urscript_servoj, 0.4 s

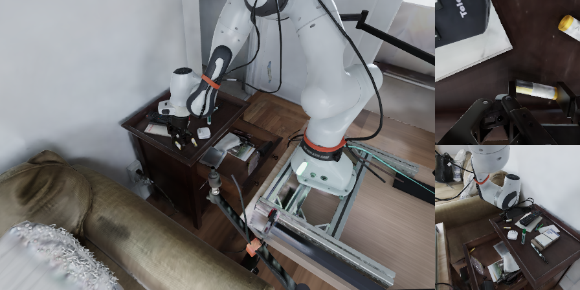R joints -22 46 29 -123 -32 165 -58, 530 150 263, 2 21 -98, -100 6 -1, 49. Camera -69 681 1090, 40 -56 -73, -81 -59 0
servoj([-0.3881, 0.8069, 0.5071, -2.1507, -0.5595, 2.8728, -1.0113])
rq_move(114)

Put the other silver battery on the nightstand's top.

servoj([-0.3882, 0.8157, 0.5073, -2.1408, -0.5638, 2.8673, -1.0056])
rq_move(228)
